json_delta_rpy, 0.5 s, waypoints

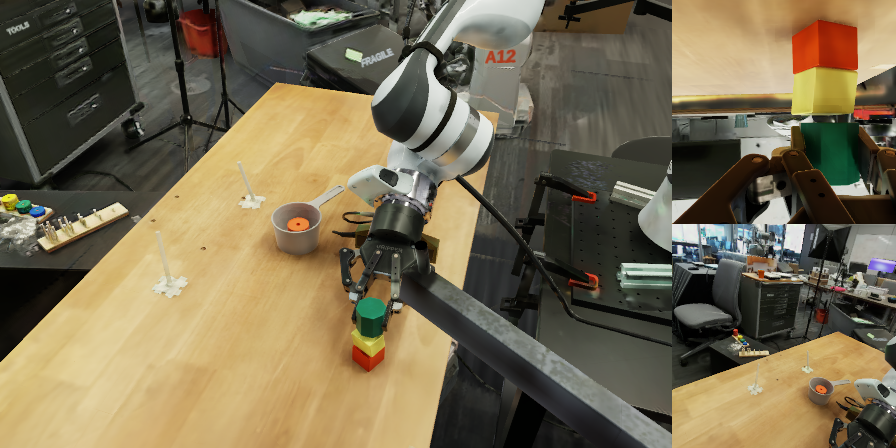R 411 325 80, -3 93 -37, -100 -3 3, 38. Camera 280 808 639, 27 -73 -62, -94 -35 0

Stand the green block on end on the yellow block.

{"arm": {"position": {"x": 0.3, "y": 4.7, "z": -2.3}, "rotation": {"roll": -0.2, "pitch": -0.8, "yaw": 0.5}, "grip": 0.00}}
